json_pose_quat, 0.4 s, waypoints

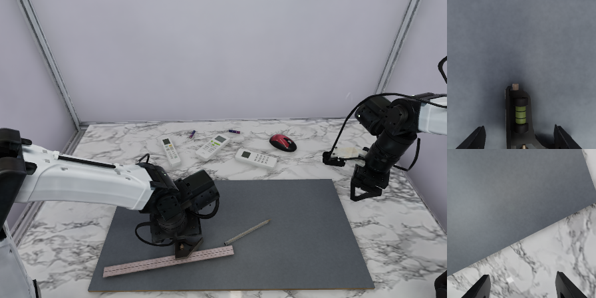R 269 -302 123, 8 15 -99, 87 -50 -1, 59. L 219 143 48, 36 4 -93, 15 -99 1, 60. Camera -186 36 656, 76 -2 -65, -3 -100 -1
{"right": {"position": [0.269, -0.302, 0.123], "rotation": [0.047, -0.863, -0.498, -0.072], "gripper": 0.059}, "left": {"position": [0.219, 0.143, 0.048], "rotation": [0.008, -0.979, -0.075, -0.187], "gripper": 0.060}}

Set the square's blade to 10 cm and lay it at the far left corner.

{"right": {"rotation": [0.046, -0.863, -0.498, -0.071], "gripper": 0.058}, "left": {"position": [0.221, 0.143, 0.033], "rotation": [0.017, -0.979, -0.074, -0.190]}}
